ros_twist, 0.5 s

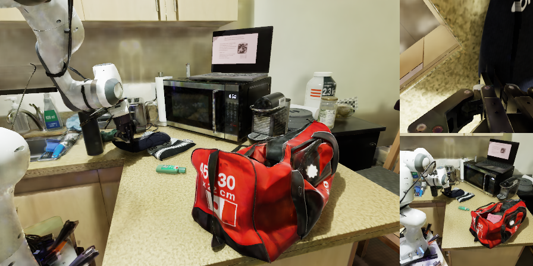R 459 372 68, 21 9 -97, 87 43 23, 9. Camera 89 -506 427, 62 70 -34, 74 -67 -3

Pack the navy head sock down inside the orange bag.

twist: {linear: {x: 0.002, y: 0.000, z: 0.003}, angular: {x: 0.00, y: 0.01, z: 0.01}}
gripper: {position: 0.000}
